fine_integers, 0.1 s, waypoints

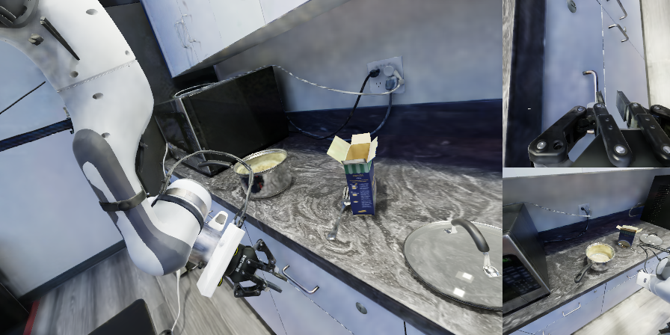R 460 3 -95, 50 -48 -72, -81 3 -58, 23. Camera 270 -377 356, 46 81 -36, 77 -57 -30
46002,259,-9456,-18055,21860,-11310,2328

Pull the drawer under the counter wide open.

46823,212,-9301,-17924,21675,-11546,2279
